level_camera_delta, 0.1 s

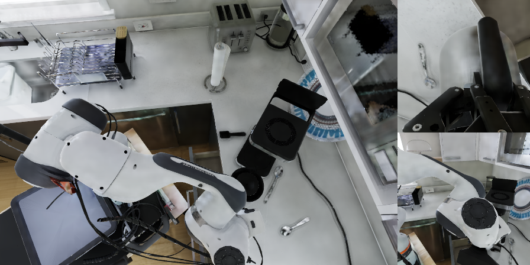R 146 812 56, 24 88 41, -86 -1 51, 28. Camera 1008, 0 92 40, 100 0 0

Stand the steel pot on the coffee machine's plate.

R503505500500500501472
